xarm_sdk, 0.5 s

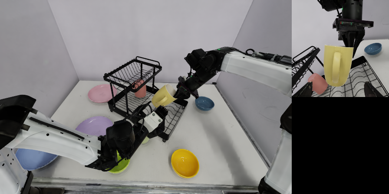R 340 -123 210, 3 57 -82, 19 80 56, 5. L 243 -34 235, 84 -54 7, -44 -73 -52, 74. Camera -90 4 591, 76 0 -66, 2 -100 1
right.set_servo_cartesian([340.0, -123.2, 209.7, 145.7, -5.2, 169.9])
right.set_gripper_position(48)
left.set_servo_cartesian([243.3, -34.0, 234.6, -82.7, -58.4, -129.2])
left.set_gripper_position(659)

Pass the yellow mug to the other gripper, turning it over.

right.set_servo_cartesian([338.7, -125.9, 212.0, 145.9, -4.7, 170.0])
right.set_gripper_position(0)
left.set_servo_cartesian([243.2, -33.9, 234.7, -82.7, -58.4, -129.2])
left.set_gripper_position(663)
